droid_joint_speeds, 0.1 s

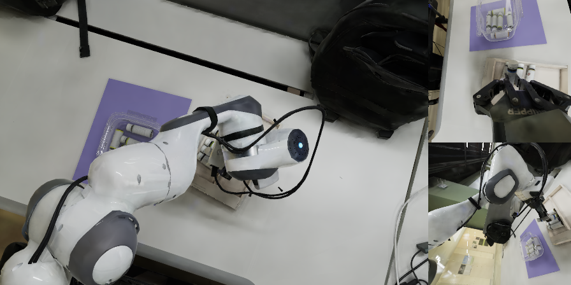R joints 8 51 -40 -100 58 106 34, 543 -170 82, -9 49 -87, 99 -6 -14, 22. Camera 353 -221 1334, 18 6 -98, 29 -96 -1

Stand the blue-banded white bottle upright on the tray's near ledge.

[-0.44, 0.11, 0.22, 0.09, 0.05, -0.58, -0.39, 1.00]
